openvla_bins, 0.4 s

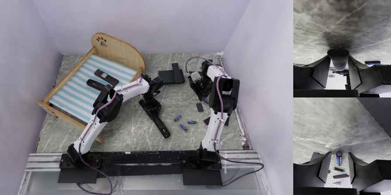R 349 -3 1100, -3 48 88, 78 -53 32, 41. L 42 103 1029, 11 67 74, 86 -44 26, 41. Camera 958, 2 -50 -86

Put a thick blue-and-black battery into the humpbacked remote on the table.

128 128 128 128 127 129 0 128 128 128 128 128 128 0
